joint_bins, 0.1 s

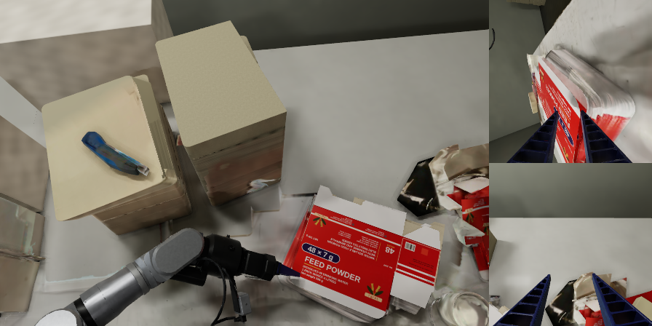R joints -7 -80 -35 -95 -81 63 -89, 491 -528 344, 88 0 -47, 0 -100 0, 59. L joints -70 44 -75 -81 -36 -49 93, 327 -89 85, -31 -83 -47, 18 44 -88, 33. Camera 259 -11 913, 42 0 -91, -11 -99 -6

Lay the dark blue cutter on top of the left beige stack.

128 128 128 128 128 128 128 146 129 140 129 117 129 132 124 81
